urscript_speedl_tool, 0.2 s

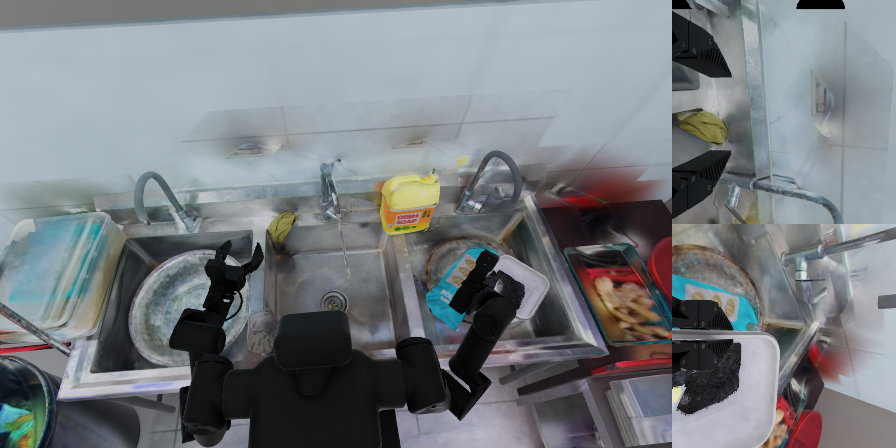R 492 1095 496, 56 61 55, 75 -11 -65, 10. L -315 1020 576, 11 24 96, 99 0 -11, 90. Camera 1254, -1 84 54, 100 2 0

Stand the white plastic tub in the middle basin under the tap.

speedl(in_tool([-0.082, -0.233, -0.128, 0.48, 0.02, -0.45]), a=5) # right
rq_move(255) # right
speedl(in_tool([0.046, 0.054, -0.018, -0.43, 0.15, -0.19]), a=5) # left
rq_move(139) # left
